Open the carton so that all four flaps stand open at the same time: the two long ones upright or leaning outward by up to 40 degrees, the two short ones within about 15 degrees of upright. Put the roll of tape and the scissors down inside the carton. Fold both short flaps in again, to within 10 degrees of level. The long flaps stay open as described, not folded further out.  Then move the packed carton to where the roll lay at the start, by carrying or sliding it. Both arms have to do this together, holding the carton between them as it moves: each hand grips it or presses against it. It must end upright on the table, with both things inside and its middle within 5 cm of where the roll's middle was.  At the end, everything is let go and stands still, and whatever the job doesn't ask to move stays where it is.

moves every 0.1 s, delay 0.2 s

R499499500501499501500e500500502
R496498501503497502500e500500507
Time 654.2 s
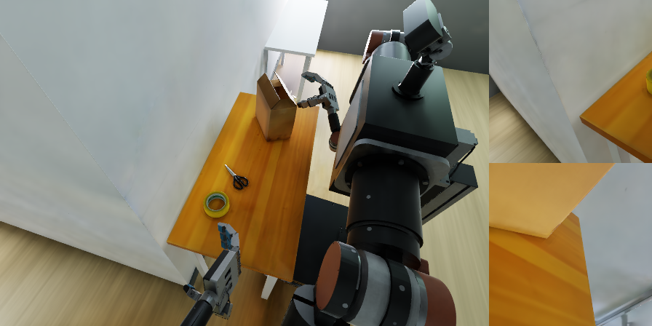C553 R574693508427563526466500406142e656685483 L464689296412534535536498593144e517675241

R492496502505493503500e499499514
R490495503507490505500e499498521
R489494503509487506500e498496526
R488494504511484506500e498494531
R489495505512482506500e497492534
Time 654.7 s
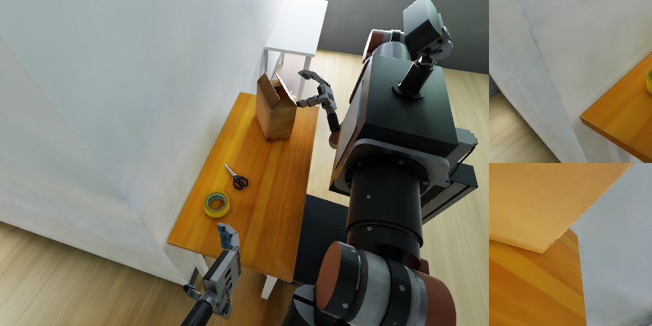C553 R570690508418553520481508402142e655683492 L464689296412534535536498593144e517675241

R491496506513481506500e497489536
R494498509513480504500e497486538
R498499512512479503500e499482539
R502500515512479502500e500480538
R506501519512480499500e501477537
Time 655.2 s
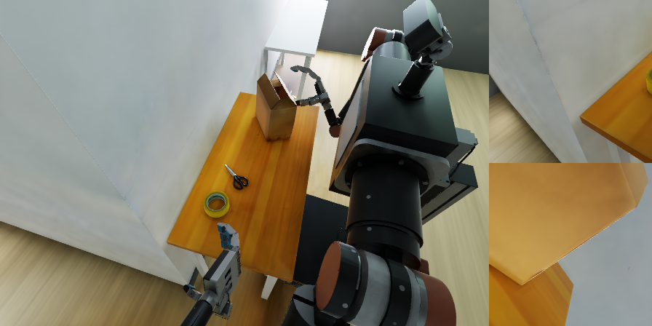C553 R565688511409541496518529406141e654676511 L464689296412534535536498593144e517675241

R510501523511480497500e502474536
R513499526510482496500e503473533
R516498528509484495500e504473529
R518497529507486494500e504473525
R518496529506488493500e505474522
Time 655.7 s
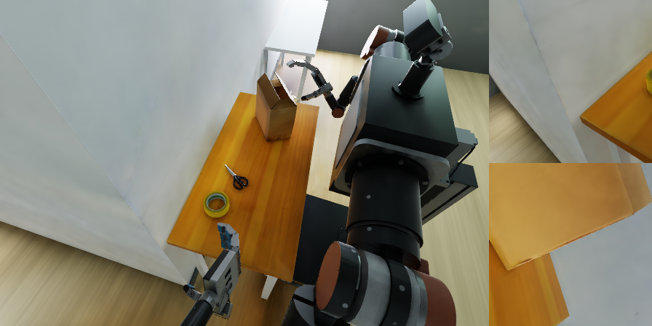C553 R570688522416547472549543424141e654665527 L464689296412534535536498593144e517675241

R518494528506490493500e505476518
R517493525505492494500e505479514
R514494520503494495500e504484510
R510495515502497496500e503488507
R506497509501498498500e502493504
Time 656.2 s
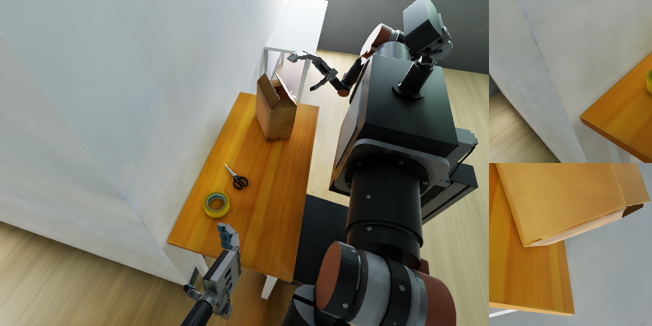C553 R580685536430559460569542441141e657653537 L464689296412534535536498593144e517675241

R502499503e500498501
hold
hold
hold
hold
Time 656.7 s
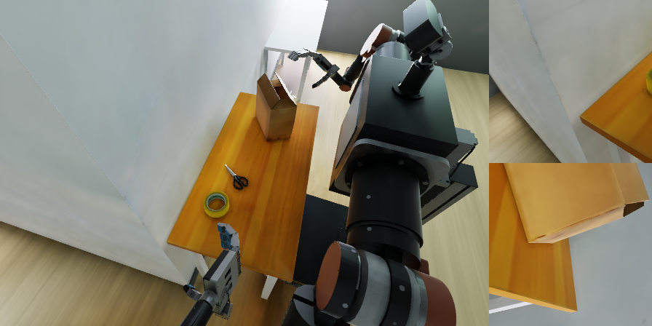C553 R582684539433561459572541443141e657650539 L464689296412534535536498593144e517675241

R499501500e499500500
R496506497497497498500e496502500
R492512494493494495500e492505500
R488516492490492493500e487508499
R485518490487489492500e483510498
R481519489486488491500e479512498
R477519489485488490500e475512498
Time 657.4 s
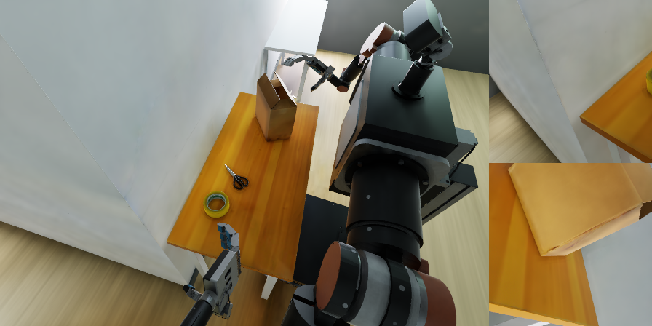C553 R578689536443560444581526447140e652653539 L464689296412534535536498593144e517675241

R474516489483487489500e472512497
R471513491483487489500e470510497
R468509494484487489500e468509496
R466505496485488489500e468507496
R464500498486490490500e468504496
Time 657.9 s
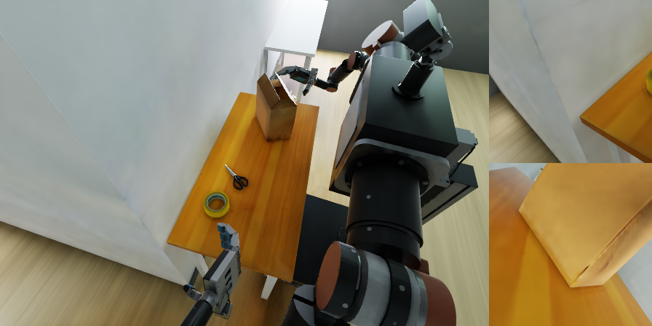C553 R563698531476543413594489469140e637658537 L464689296412534535536498593144e517675241

R464496499488491491500e469502497
R464493500490492491500e471500497
R466491502491494492500e474498497
R469489503492496494500e477499497
R474490502494496496500e481499497
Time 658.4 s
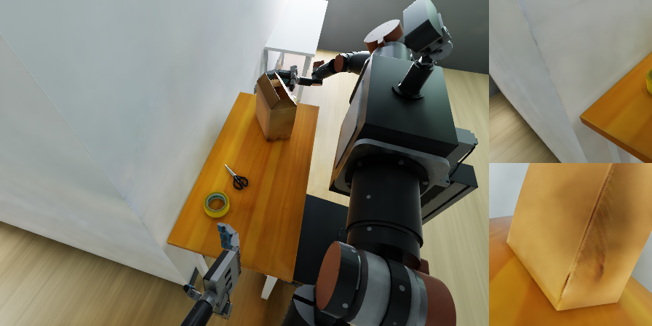C553 R545697531496524403594468488140e623660535 L464689296412534535536498593144e517675241

R481492501496497497500e485499497
R490497499499498498500e493497500
R496497501e498499500
hold
hold
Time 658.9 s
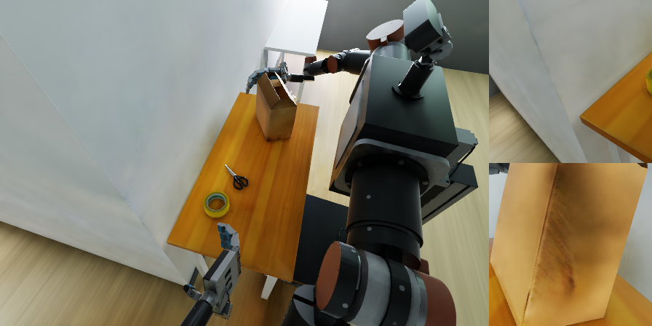C553 R535692532502515401592461496140e614659534 L464689296412534535536498593144e517675241

hold
hold
R501499494e498487509
R502499488e498480513
R501495488
R501497488500499500500
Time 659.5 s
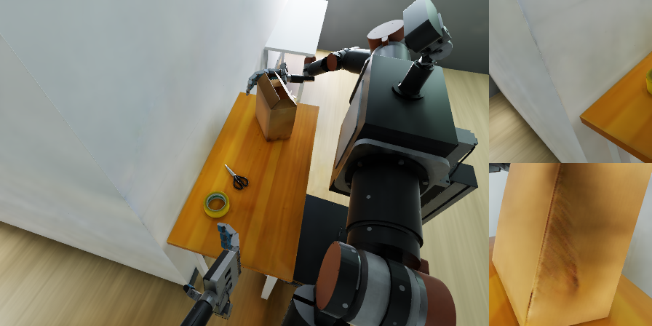C553 R536693529503516401592461496140e614656536 L464689296412534535536498593144e517675241

R501497488
R501498493
R502498493e508498503
R503500488e510497504
R503499488
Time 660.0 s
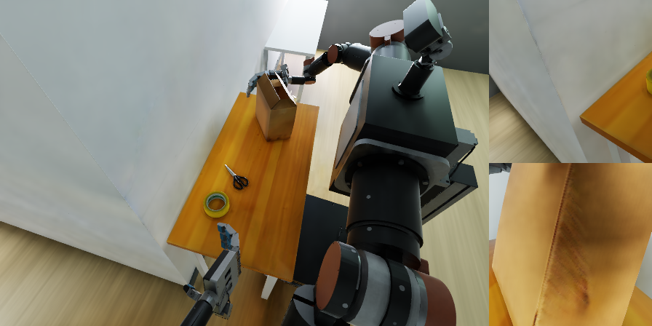C553 R537692522504516401592461497140e614650540 L464689296412534535536498593144e517675241

R503499489
R503499489
R503500488
R504500488
R503499488e511500502
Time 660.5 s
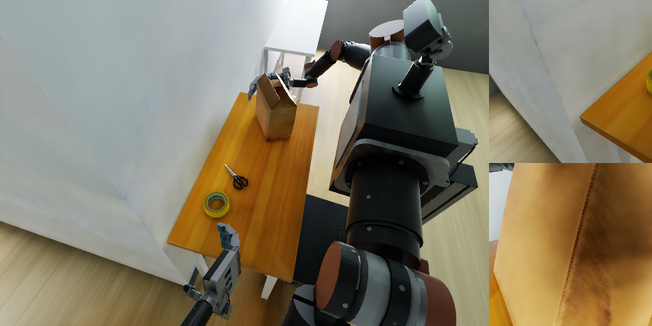C553 R538692516503516401592461497140e617648542 L464689296412534535536498593144e517675241

R501499494499500500471e510502501
R501499500499500500471
hold
hold
hold
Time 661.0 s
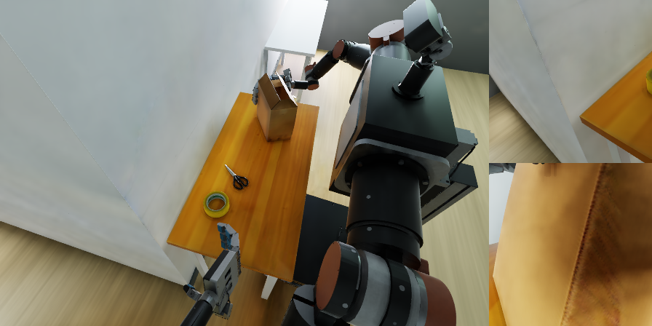C553 R539691513504515401592461497118e620648543 L464689296412534535536498593144e517675241

hold
R501501500500502500500
hold
R503501500500505500500
R504501500500508500500
R505501500500511499500
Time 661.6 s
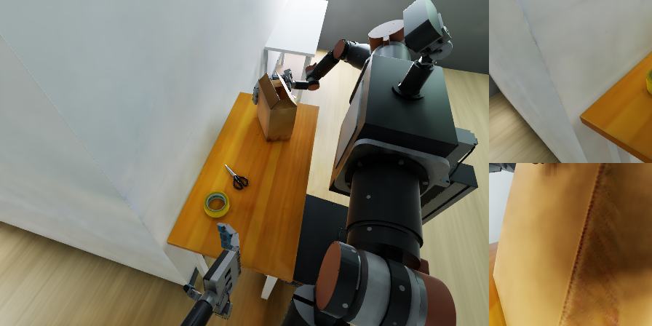C553 R540691512501515401592461495118e622648543 L464689296412534535536498593144e517675241

R506500499500514499500
R507500499499514500500e525503500
R507500498499514500500e521506498
R507500497499514500500
R506500497499514500500
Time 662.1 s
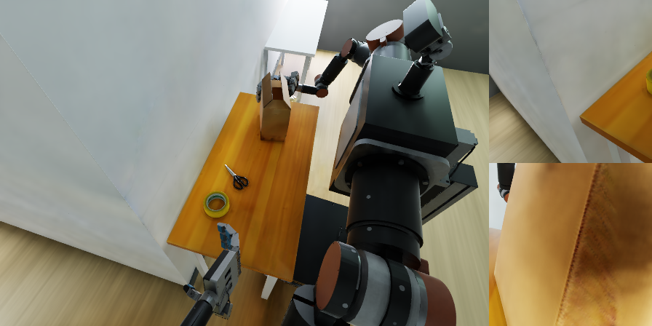C553 R542692512478516404588461473117e632648544 L464689296412534535536498593144e517675241

R505500496499514499500
R506500496499514499500
R505500495499514500500
R505501494499513500500
R504501494499513500500
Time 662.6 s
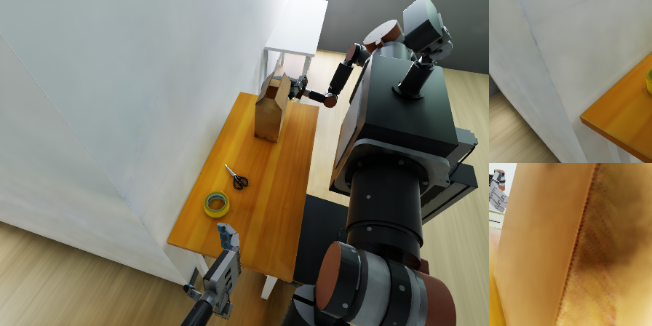C553 R545692510452516414578461450117e637652541 L464689296412534535536498593144e517675241

R503500494499514500500
R503500496499509499500
R501501497499504499500
R500501500499502500532
R501501500499500500532
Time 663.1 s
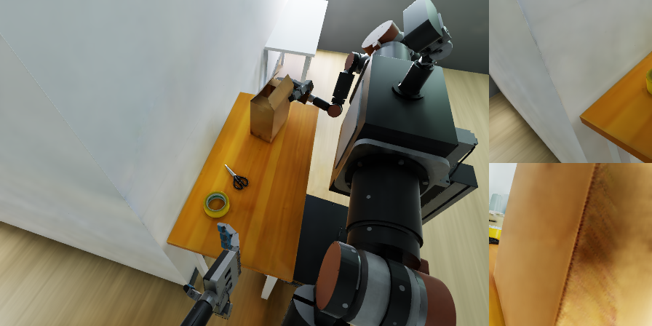C553 R547692507435516425566461435116e637660536 L464689296412534535536498593144e517675241

R501500501500500500511
hold
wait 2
R503500505
R506500511
R506500512
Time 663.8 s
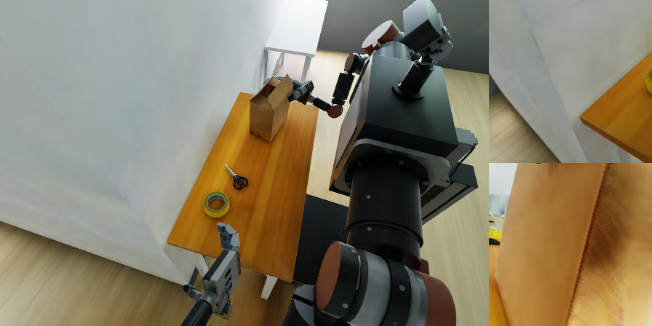C553 R547692508435515426565461435138e637660536 L464689296412534535536498593144e517675241

R505500510
R506499510
R506498511
R506497511
R506497510
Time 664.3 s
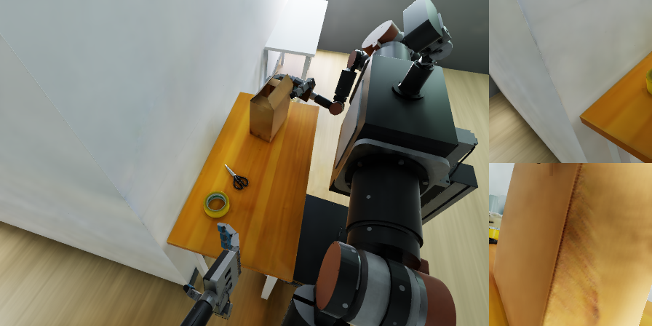C553 R550691514435515426565461435138e640657538 L464689296412534535536498593144e517675241

R505498509
R504498508
R504498508
R502499505
R502494504
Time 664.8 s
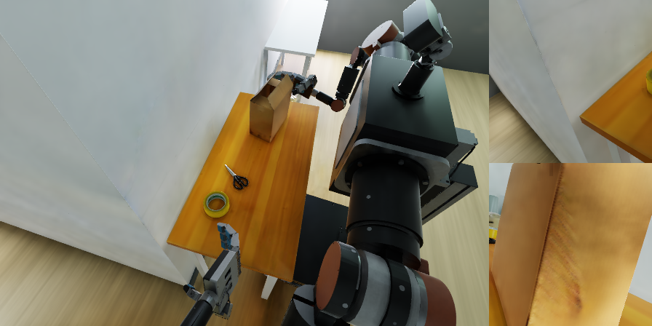C553 R553690519435515426565461435138e644653540 L464689296412534535536498593144e517675241

R503489505
R503487506
R503487505
R503488505
R501493504
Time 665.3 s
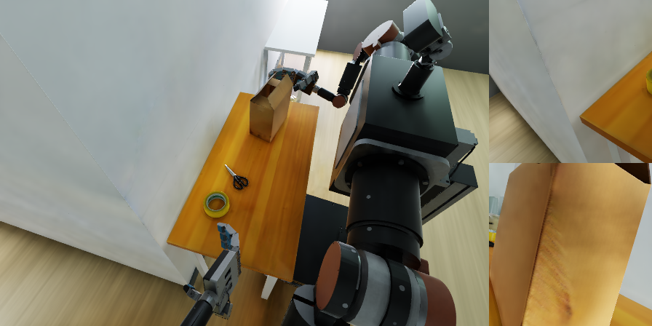C553 R555685522435515426565461435139e646649542 L464689296412534535536498593144e517675241

R500498502
hold
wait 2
R501500502501501500500e502499500
R506499508502502499500e506497500
R512499516503503499500e512493501
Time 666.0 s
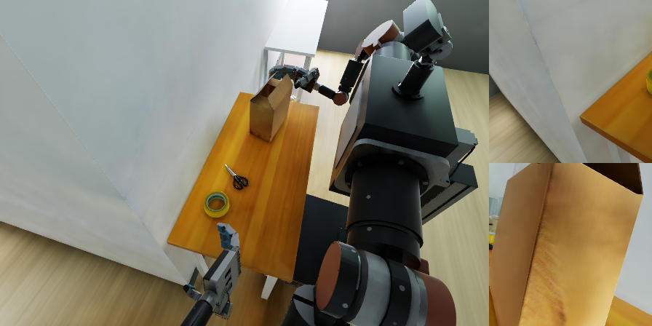C553 R555683523435515426565461435139e648647543 L464689296412534535536498593144e517675241

R518498524506504499500e517490501
R524496530508505499500e522486501
R529493535510506498500e525481501
R533489539512506497500e526475501
R536484543514505496500e527469501
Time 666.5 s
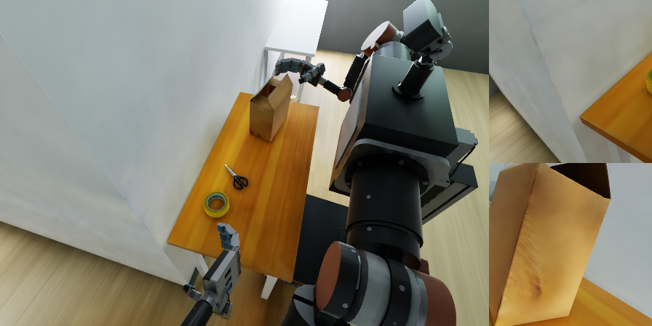C553 R566681537429526435558469425139e658639544 L464689296412534535536498593144e517675241

R537478544517505495500e525463501
R537472543519503494500e521458500
R533465541520500493500e516452500
R527459536522498492500e509448500
R518453531523496492500e501446500
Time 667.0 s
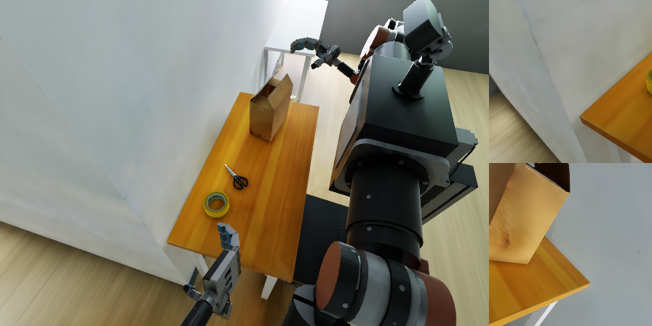C553 R583669558428548450551488415139e669622544 L464689296412534535536498593144e517675241

R507449525524493491500e491444500
R495452515523489490500e480444501
R482453507522486489500e470448500
R469458498521483489500e461451499
R458465487519480490500e452459499
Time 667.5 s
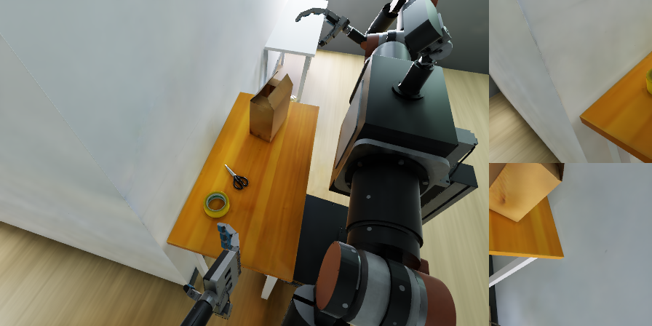C553 R587642571444577469564516425139e664593544 L464689296412534535536498593144e517675241

R450475477516479490500e445466498
R444484468514477491500e440475496
R440495459511476491500e437484495
R441505451508476492500e436493494
R444512445505476494500e436503493
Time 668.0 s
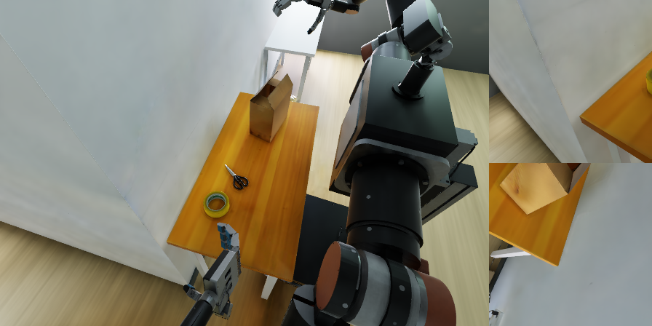C553 R558627557472594480592520468139e633574542 L464689296412534535536498593144e517675241

R448518441502476495500e439510491
R455524439500478495500e443517490
R461526438498480496500e449521488
R468525439496481497500e454524488
R474524443495484498500e460526488
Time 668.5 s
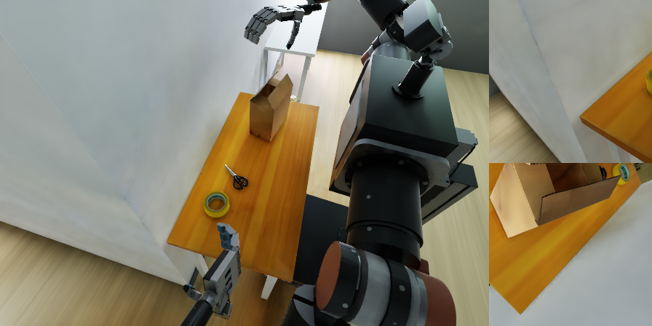C553 R533636528489597476599513507140e604577538 L464689296412534535536498593144e517675241

R480522448495486498500e467525488
R486519454494488498500e472524489
R490516461494491499500e478522490
R493512469495493499500e484517492
R495508478497495500500e489513494
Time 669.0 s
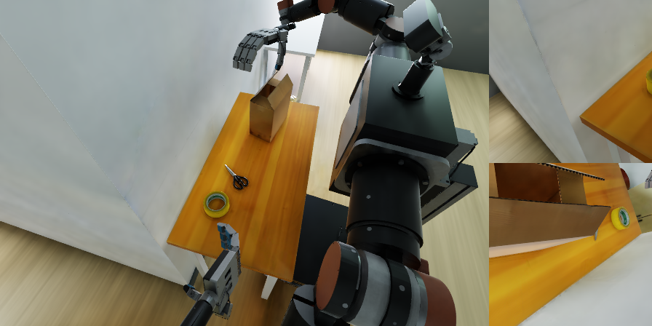C553 R522647500501594466594511533140e585590532 L464689296412534535536498593144e517675241

R497505488e494507496
R499502496e498503499
hold
hold
hold
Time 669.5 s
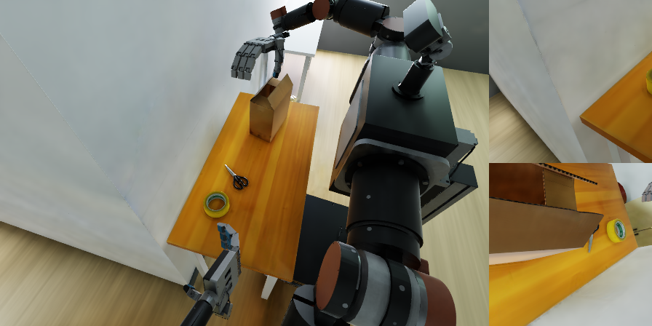C553 R520650492503593462592512538140e580595529 L464689296412534535536498593144e517675241

hold
R500506500499500499500
R500512500
R500514500
R500514500499499499500
R500514499
R500511499
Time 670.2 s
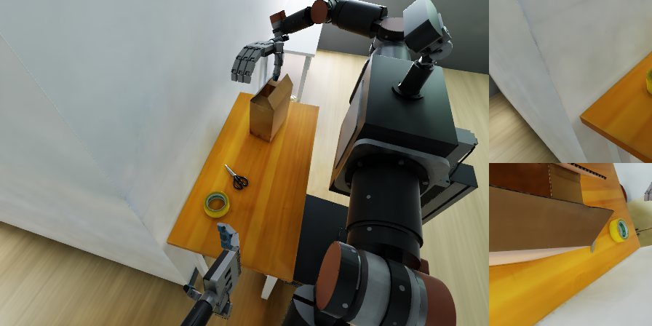C553 R520655492504592461592512538140e580599529 L464689296412534535536498593144e517675241

R502509499499500499500
R504511498499500498500
R505513497
R505512497499500498500
R507504495
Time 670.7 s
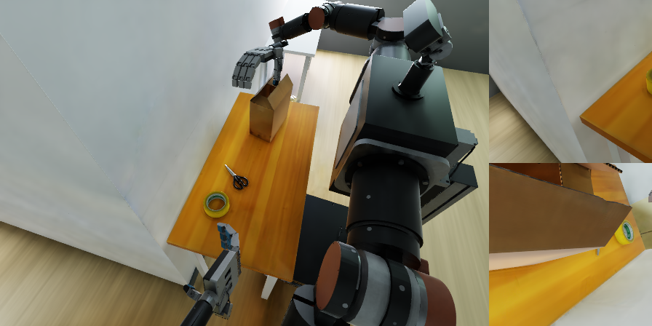C553 R521661491506592460592510538140e578604529 L464689296412534535536498593144e517675241

R510498493499499499500
R512496494498499498500
R511497494
R510497494499500499500
R510497495
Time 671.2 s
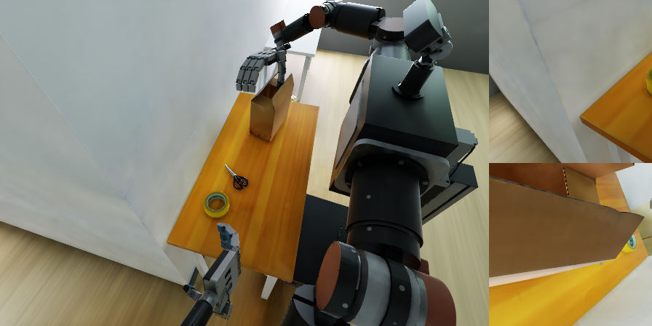C553 R526663488510590458592508539140e579603530 L464689296412534535536498593144e517675241

R511498494
R512498493
R512498494
R510498495
R506498496
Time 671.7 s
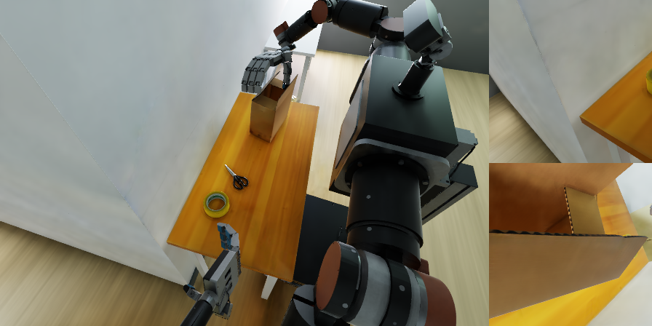C553 R532662485510590457592508539140e581598530 L464689296412534535536498593144e517675241

R504499498
R497500503502501502500
R490499506503502504500
R488499507503502505500
R489499507503502506500
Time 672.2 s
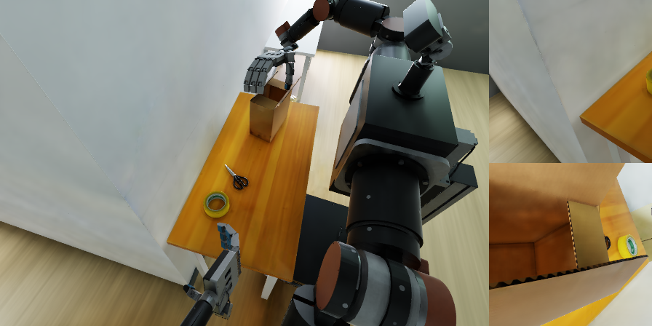C553 R533661484508591459592509538140e582596530 L464689296412534535536498593144e517675241

R489499507503502505500
R493499504502501503500
R493499504502501504500
R490499506503502505500
R489500506504502505500
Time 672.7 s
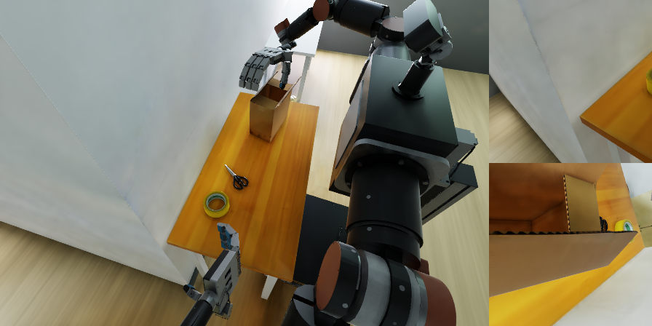C553 R528661488498593464592516536140e582596530 L464689296412534535536498593144e517675241

R488499507504502505500
R488499507503502505500
R493499504502501503500
R493499504502501504500
R490499506503502506500
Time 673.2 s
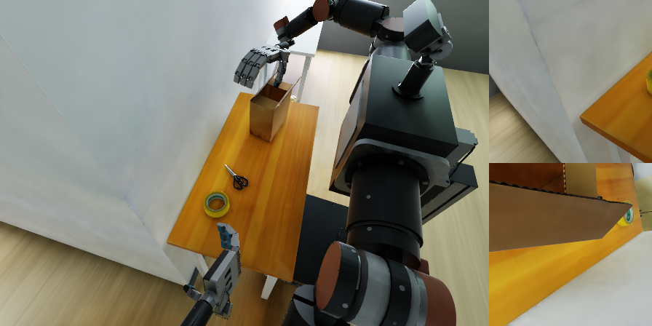C553 R522660491488595470592522533140e581597530 L464689296412534535536498593144e517675241

R489499506504502505500
R488498506504502505500
R490498505503502505500
R491498505504502506500
R489497505505502507500
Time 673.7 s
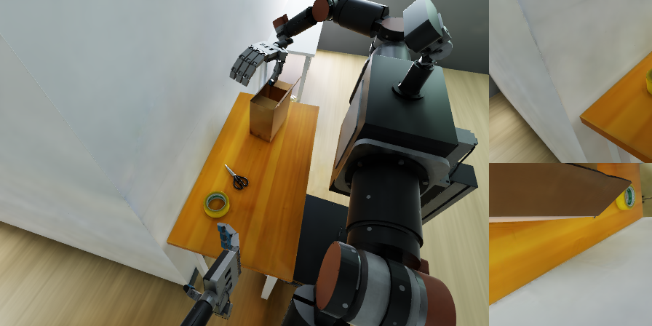C553 R516660494478595477590529532140e581597530 L464689296412534535536498593144e517675241

R488497505505502506500
R489497505504502506500
R489496505504502507500
R488497505505503507500
R488497505505503506500
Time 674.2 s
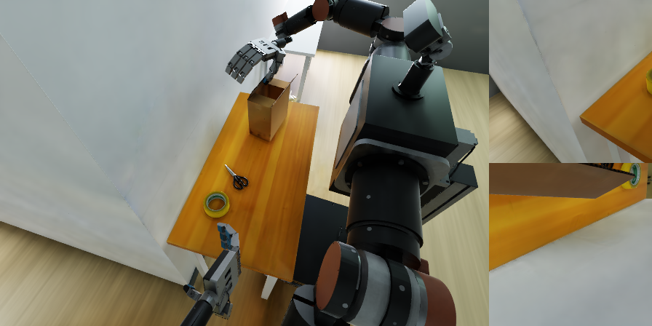C553 R510658497465593486587538531140e581596530 L464689296412534535536498593144e517675241

R490496505505502506500
R493498503503501503500
R496500502
R502501497498500500500
R508503492497500499500
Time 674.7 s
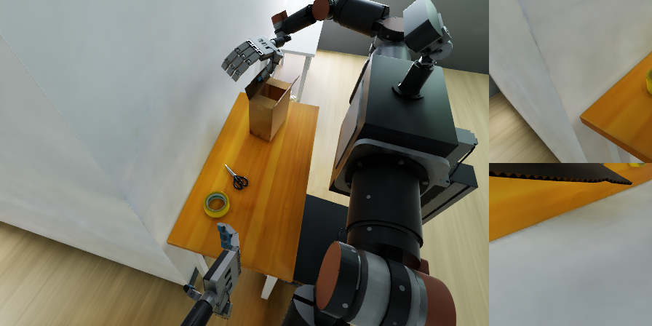C553 R505657500456590495585543531140e580595529 L464689296412534535536498593144e517675241

R509503491498500498500
R509503490498500498500
R509503490497500498500
R509503491497500498500
R509503491497500498500
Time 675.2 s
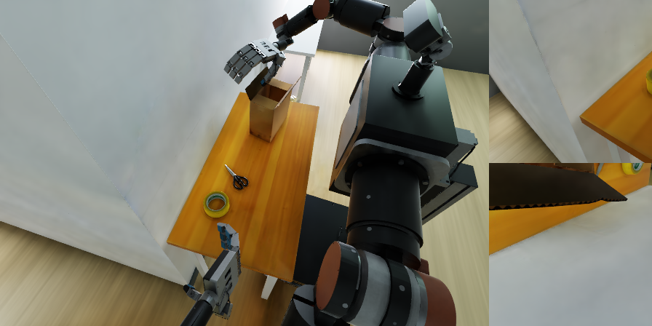C553 R509659495458590491586542529140e581594529 L464689296412534535536498593144e517675241

R508502492498500498500
R506506493498500498500
R505509493
R505510493499500499500
R505510493498500498500
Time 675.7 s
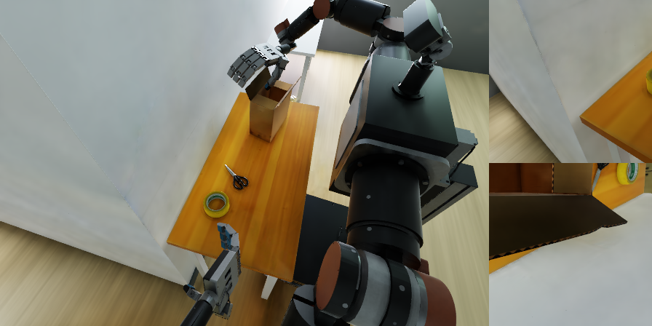C553 R513661491462591487587541527140e581594529 L464689296412534535536498593144e517675241

R505510492
R504508494
R501509496
R499512496
R498513495
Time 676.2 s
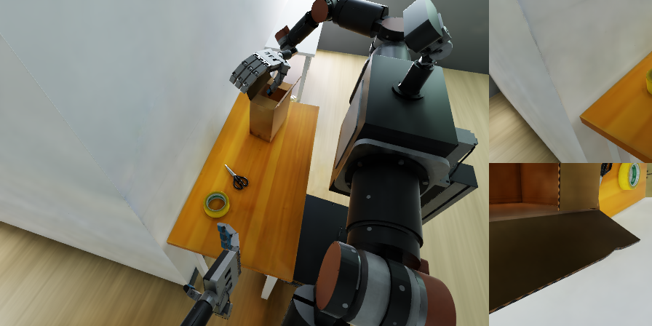C553 R515667487463592485588539526140e579598528 L464689296412534535536498593144e517675241

R498512495
R499509496
R497503493
R494499489
R493498488
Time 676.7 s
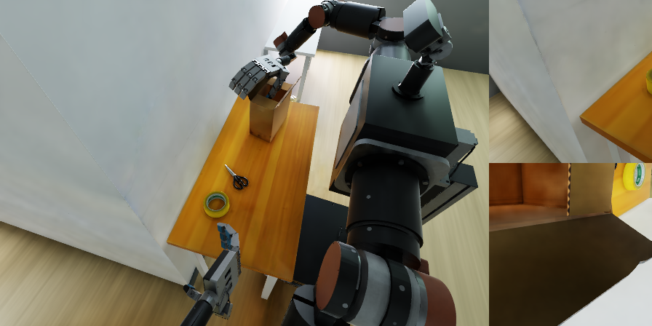C553 R514672485463592485588539526140e578602527 L464689296412534535536498593144e517675241

R496499492
R498494495
R497488495
R497487496
R499491497
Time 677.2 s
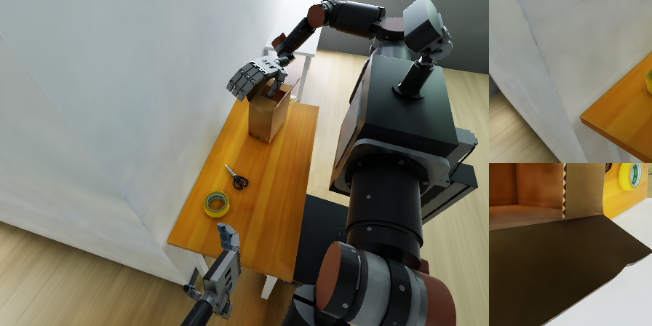C553 R512670481463592485588539526140e576600525 L464689296412534535536498593144e517675241

R498491496
R497489494
R496488493
R497491495
R497492494
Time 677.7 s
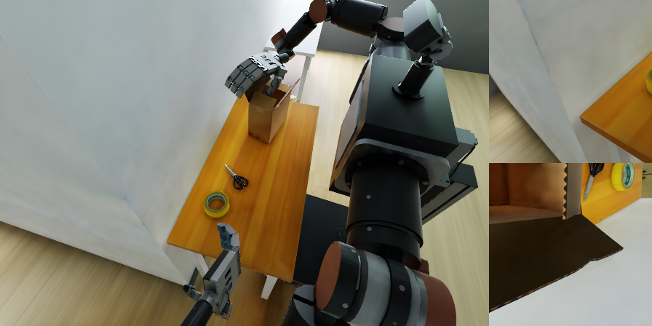C553 R510664478463592485588539526140e577595524 L464689296412534535536498593144e517675241

R495491492
R495490492
R496491493
R495493491
R494494489
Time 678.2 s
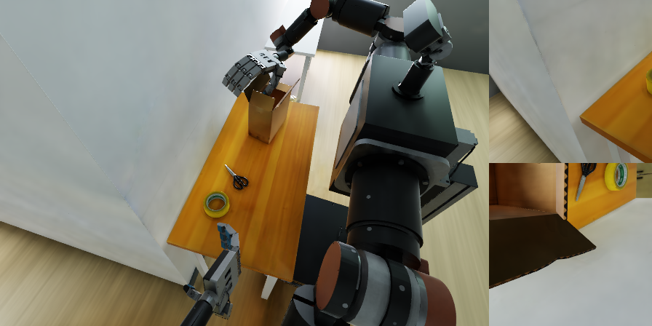C553 R508660474463592485588539526140e576591522 L464689296412534535536498593144e517675241

R495495490
R495495491
R497497494
R502495501499499499479
R505491506499499497479
